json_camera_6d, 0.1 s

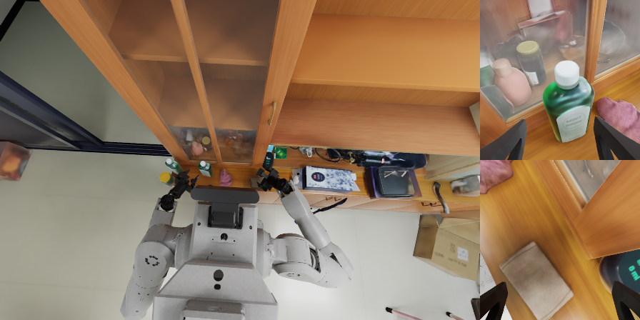R 135 100 1229, -45 -17 88, 54 -83 11, 89. L -260 78 1139, 45 -62 64, 85 52 -10, 58. Camera 1274, 0 -34 -94
{"right": {"position": [0.135, 0.100, 1.229], "rotation": [-0.711, -0.525, -0.468, 0.541, -0.833, 0.112], "gripper": 0.089}, "left": {"position": [-0.260, 0.078, 1.139], "rotation": [0.269, -0.588, -0.763, 0.850, 0.518, -0.099], "gripper": 0.058}}

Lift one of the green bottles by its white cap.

{"right": {"position": [0.132, 0.105, 1.231], "rotation": [-0.870, -0.309, -0.384, 0.247, -0.947, 0.203], "gripper": 0.089}, "left": {"position": [-0.255, 0.077, 1.131], "rotation": [0.218, -0.576, -0.788, 0.840, 0.521, -0.149], "gripper": 0.060}}
